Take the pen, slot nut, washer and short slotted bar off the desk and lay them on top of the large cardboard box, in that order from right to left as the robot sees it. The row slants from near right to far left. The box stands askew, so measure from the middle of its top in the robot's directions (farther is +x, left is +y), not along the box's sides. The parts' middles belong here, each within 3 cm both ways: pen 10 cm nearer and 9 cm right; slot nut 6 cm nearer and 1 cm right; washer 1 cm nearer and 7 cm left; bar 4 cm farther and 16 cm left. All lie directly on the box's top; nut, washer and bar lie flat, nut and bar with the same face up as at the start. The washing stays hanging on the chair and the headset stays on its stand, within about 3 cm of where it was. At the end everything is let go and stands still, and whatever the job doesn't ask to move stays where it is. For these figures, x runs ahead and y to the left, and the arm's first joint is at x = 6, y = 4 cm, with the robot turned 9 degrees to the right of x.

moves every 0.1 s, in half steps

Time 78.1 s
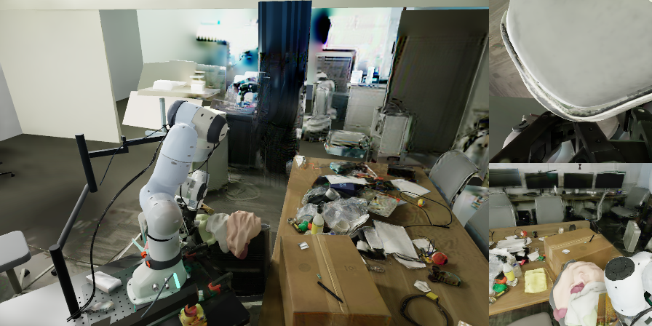C524 R423734546471592473569500427032e458575506

hold
R499504501
R499504501
R499504501
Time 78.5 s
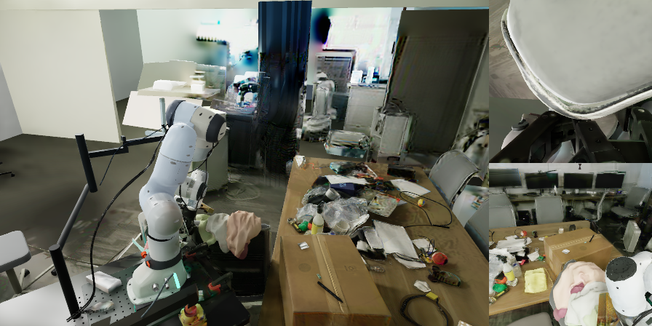C524 R423734545472592473569499428032e457574505

R499504501
R497504503
R496504504
R494502503
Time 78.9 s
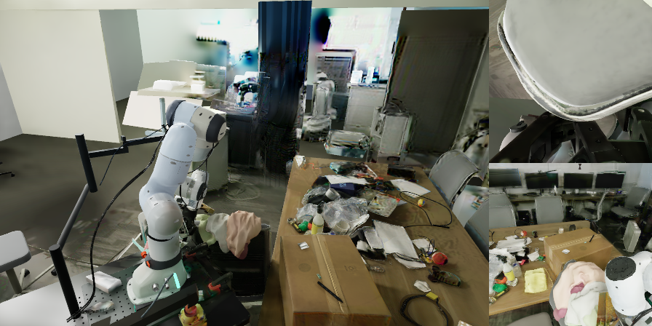C524 R424734545472592473569499427032e457574506

R496502504
R496502504
R496502504
R497502506
R497502506
R500500506
